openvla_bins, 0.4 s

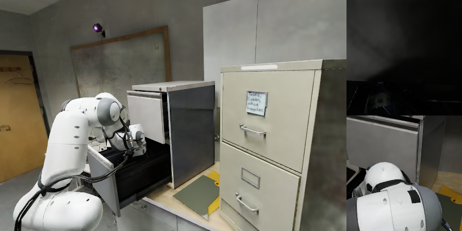R -168 393 1130, 20 98 8, 72 -20 66, 83. Camera 760, -5 -97 -24

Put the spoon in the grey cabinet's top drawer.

128 128 129 128 128 128 254
